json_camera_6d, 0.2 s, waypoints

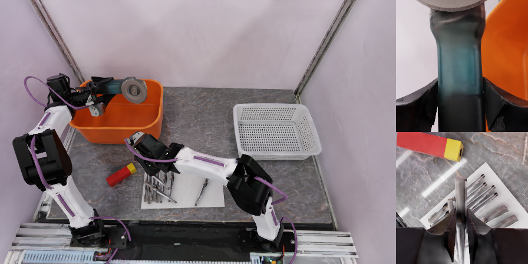R -192 142 872, -56 16 82, 62 -57 54, 14. L -340 -180 899, 90 -31 32, 6 79 60, 56. Camera 913, 1 -55 -84
{"right": {"position": [-0.192, 0.142, 0.872], "rotation": [-0.553, -0.804, -0.220, 0.620, -0.573, 0.536], "gripper": 0.014}, "left": {"position": [-0.340, -0.180, 0.899], "rotation": [0.441, 0.522, -0.730, 0.059, 0.795, 0.604], "gripper": 0.056}}

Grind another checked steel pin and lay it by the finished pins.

{"right": {"position": [-0.182, 0.175, 0.903], "rotation": [-0.698, -0.683, -0.217, 0.538, -0.699, 0.471], "gripper": 0.000}, "left": {"position": [-0.340, -0.180, 0.899], "rotation": [0.441, 0.523, -0.730, 0.059, 0.794, 0.604], "gripper": 0.017}}
